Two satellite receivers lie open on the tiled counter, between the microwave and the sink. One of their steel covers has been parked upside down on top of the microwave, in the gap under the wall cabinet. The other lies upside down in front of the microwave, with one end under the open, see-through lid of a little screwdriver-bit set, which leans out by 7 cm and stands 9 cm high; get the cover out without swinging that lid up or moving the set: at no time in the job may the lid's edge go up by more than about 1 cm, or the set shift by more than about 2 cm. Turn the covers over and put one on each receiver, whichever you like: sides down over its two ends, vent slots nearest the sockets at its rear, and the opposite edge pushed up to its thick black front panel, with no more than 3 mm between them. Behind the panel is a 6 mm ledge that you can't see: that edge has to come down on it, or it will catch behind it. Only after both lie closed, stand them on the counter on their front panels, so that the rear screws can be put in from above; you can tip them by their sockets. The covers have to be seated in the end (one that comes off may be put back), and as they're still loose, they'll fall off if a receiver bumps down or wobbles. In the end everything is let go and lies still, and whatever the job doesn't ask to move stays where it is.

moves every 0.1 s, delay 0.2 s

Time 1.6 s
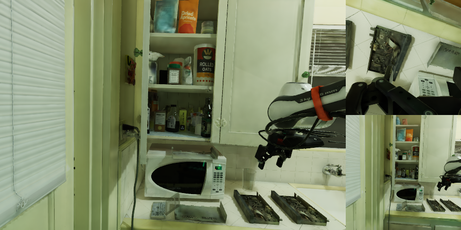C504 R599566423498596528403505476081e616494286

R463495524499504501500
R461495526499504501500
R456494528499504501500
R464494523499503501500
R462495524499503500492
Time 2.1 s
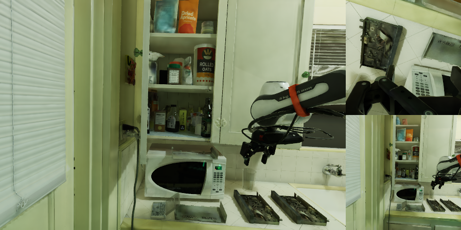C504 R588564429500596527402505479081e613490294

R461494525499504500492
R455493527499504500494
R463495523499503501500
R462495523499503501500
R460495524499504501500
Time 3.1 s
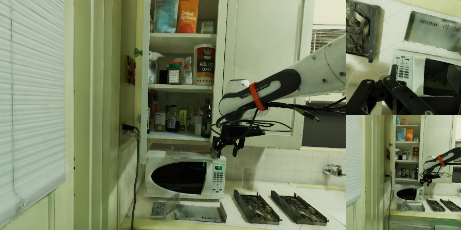C504 R562562443502596527401507484073e604485313

R466495520498504499500
R465495521498504498500
R464494523498504497500
R460493525499504497500
R468494521499503498500
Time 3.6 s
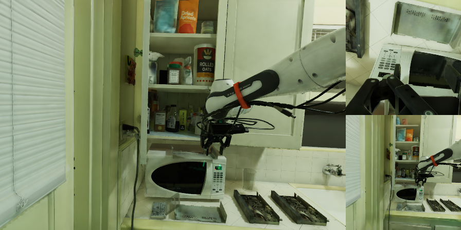C504 R549561449502597526401506487066e599484324

R466495522499503498492
R465495523498504497492
R459493525499504497494
R467494521499504498500
R465495523499504498500
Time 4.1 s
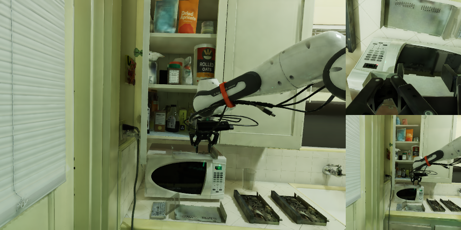C504 R535560456505597525401507490058e594486336

R464494524499504497500
R459493526499504497500
R466494521499504498500
R464495523499504498493
R463494525499504498493
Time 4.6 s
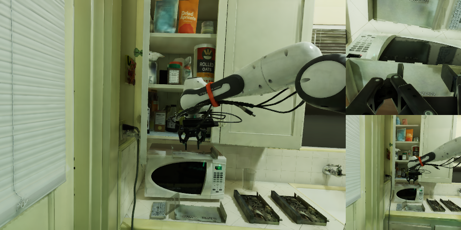C504 R522559462506597525401508493058e588490347

R461493526499504498495
R466494522499504498500
R469495520499504498500
R473495519499503498500
R476494517500503498500
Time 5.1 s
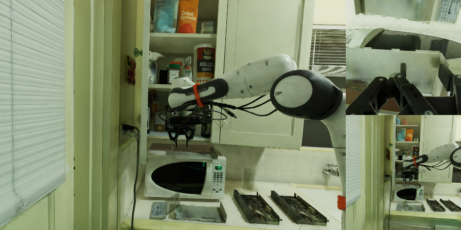C504 R511558469508597523401509496052e581496358

R479494515500503499500
R482495513500503499500
R485495511
R487495510
R488496509
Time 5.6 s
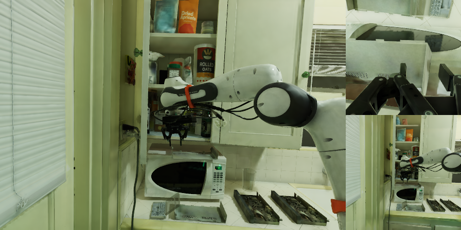C504 R504558473509597523401510497052e575502365

R489496508
R489496508500503498500
R492496506500503498500
R494496505
R497497504
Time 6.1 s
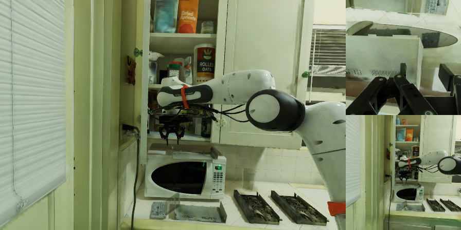C504 R501557474509597522401510498052e572506368

R499496503
R500496503
R500496502
R499497502
hold
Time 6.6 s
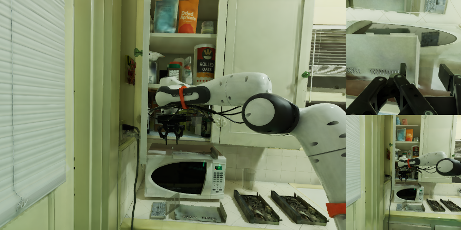C504 R500557475510597522401511499052e570508370

hold
hold
hold
hold
hold
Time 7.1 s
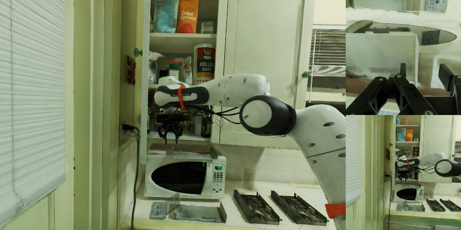C504 R499556476511597522401511500052e569509371

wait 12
R502510502500498500500
R503520505
R502520506
R503523507500497500491
R502523508501497500491
R502522509501496501493
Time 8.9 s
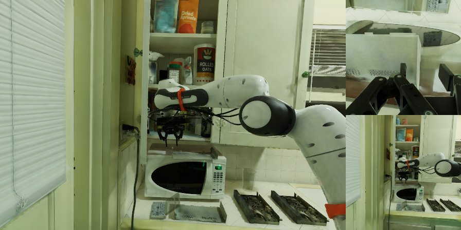C504 R500560477512597522401513500051e569509371

R501518508501497501500
R502515507501497501488
R501513506501497501488
R501512506501497501490
R501512505
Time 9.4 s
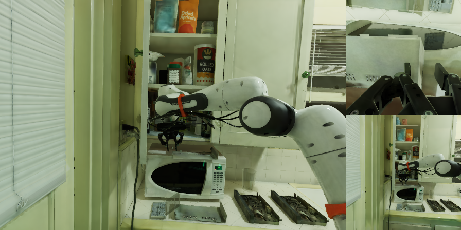C504 R501567478512597522401513499031e570509371

R501512506
R502512506
R501510506
R501508505
R500505504
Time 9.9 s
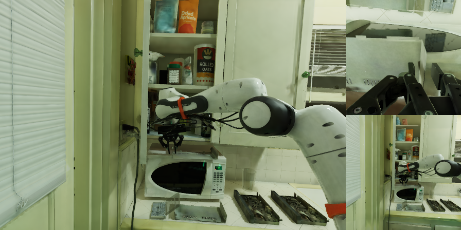C504 R501570479512597522401513498030e570509371

R500503504
R499502504
R500502504
R500502503
R500502501
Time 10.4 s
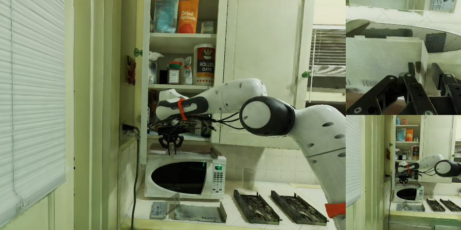C504 R501571480512597523401513498030e570509372

hold
hold
R499498498
R500498498
R501498499
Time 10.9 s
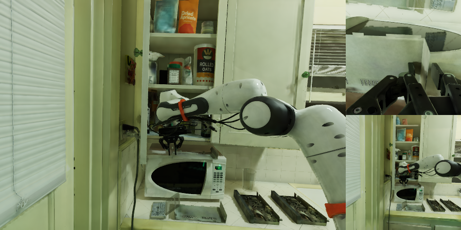C504 R501572480511597523401512496030e571509372

hold
hold
hold
R500501500499501500470
R500501500499500500470
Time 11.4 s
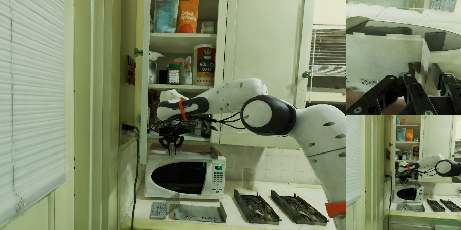C504 R502572480511597523401512496030e571509371

R499501500499500500472
R499501500499500500482
R499501499499500500491
hold
hold
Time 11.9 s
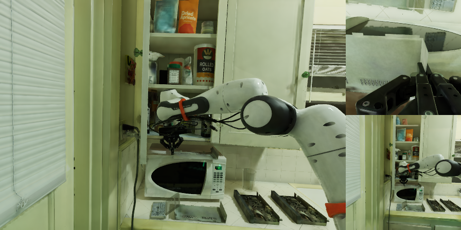C504 R502572480511597523401512496003e571509371

hold
hold
hold
hold
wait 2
R498500501
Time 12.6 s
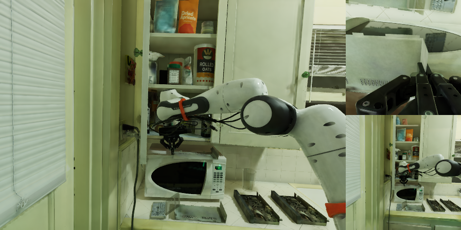C504 R502572480511597523401512496003e571509372

R498500501
R498501501
R498501501
R498501501
hold
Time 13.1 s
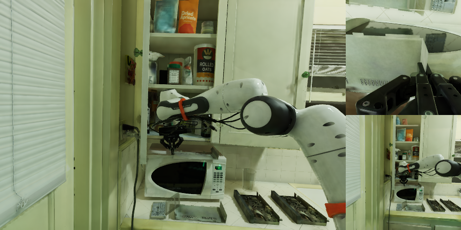C504 R502572480511597522401513496003e571509371

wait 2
R500496496
R501492491
R505489473
R510485455
R523487436502506500497
R536489423503512501497
R552495426505524502497
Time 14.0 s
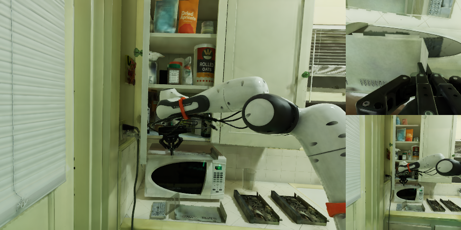C504 R501571473510597520401511495003e573505367

R564501432506533504497
R571507446506539505497
R574510457507541506497
R574512465507542506497
R572512469507541507497
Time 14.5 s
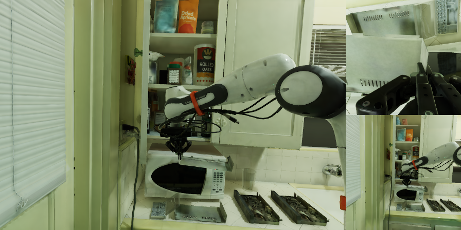C504 R515571454513597519405507530003e583492350

R574512471506541509497
R576511472505541510497
R580510473505541511497
R583510474504541511497
R586510474503541512497
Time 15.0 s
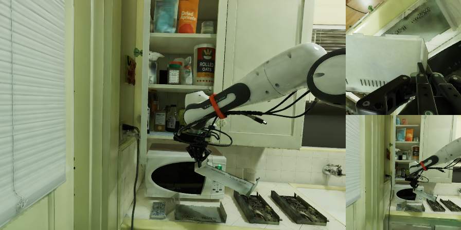C504 R539577447513598515430499572003e593486338

R588511474502542512497
R588512475501541513497
R587514476501541513497
R584516477500540512497
R582518477500540511497
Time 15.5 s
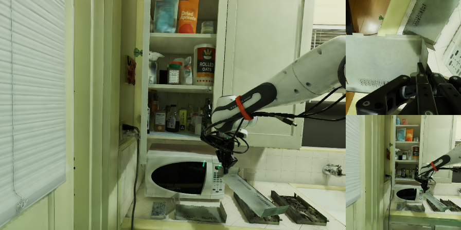C504 R571581443506599508473493596003e601484327

R579520478499540511497
R578522480499540510497
R577524481498541510497
R577525482497541509497
R576528483497542509497
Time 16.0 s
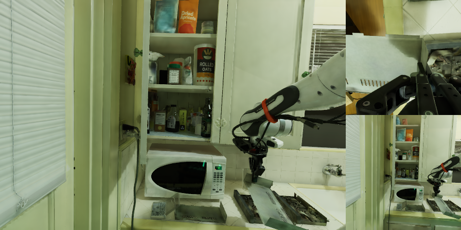C504 R599588438497600504516496599003e606484322

R575530486496542508497
R574534488495542508497
R574536489494542508497
R574535492493542507497
R575533496491542506497
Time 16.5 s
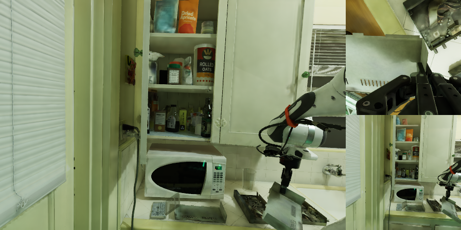C504 R631599433486599502565507576003e609485327

R574530500490541505497
R573529502489541504497
R571526503487540503497
R569524504486540503497
R568519508484540502497
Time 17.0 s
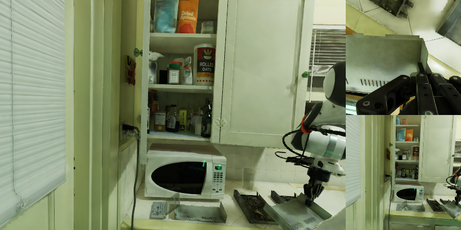C504 R656609431480598501590517540003e613487341

R567516511484540501497
R565513516483540499497
R564511519482540498497
R560514520483538497497
R558517520483536496497
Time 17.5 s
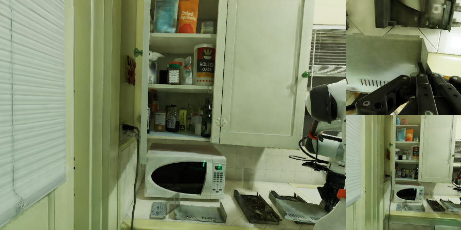C504 R680615434478597495597521492003e620496361

R547524515486530496497
R538530511489524497497
R525526506492516498497
R516519501495511499497e503524521
R510506499497508499497e499513512
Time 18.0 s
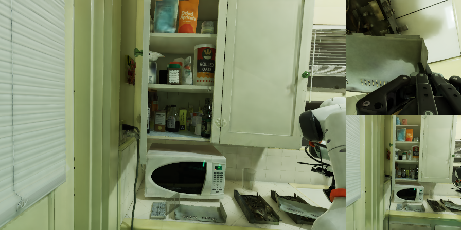C504 R698626441479597486588513455003e627511378

R507497497498506499497
R505496497499505499497
R504496495499504499497
R503496494499504499497
R503496494499504499497
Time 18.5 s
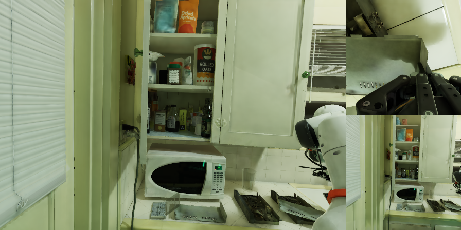C504 R699628443478597485587512452003e628516382

R502496494499504500497
R501497496499503500497
R499497497
R499498499
R498499500
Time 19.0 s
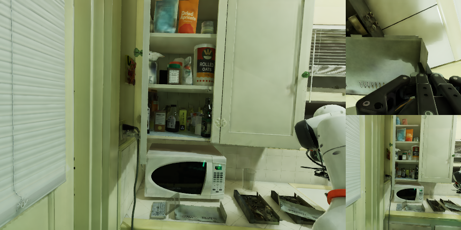C504 R700628441478597485586511450003e628517382

R498499500
hold
hold
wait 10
R500499499500500500533
R500500499500500500533
